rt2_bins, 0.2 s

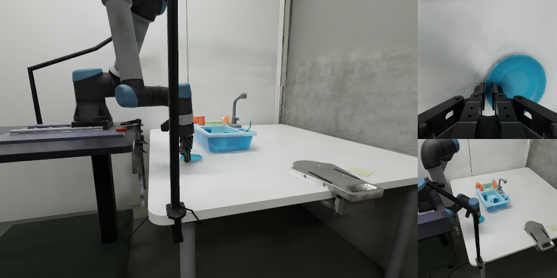R 392 -233 25, 10 16 -98, 49 85 19, 9. Camera 254 -1027 290, 27 94 -23, 96 -28 1

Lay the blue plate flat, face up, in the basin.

0 128 128 161 128 128 128 255
